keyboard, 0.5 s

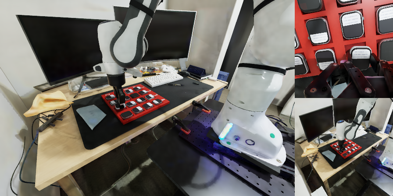R -133 325 478, 1 100 0, 44 0 -90, 41. Camera 368, 0 52 86, 100 -1 0

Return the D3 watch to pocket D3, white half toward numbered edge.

> f6 q6 x14
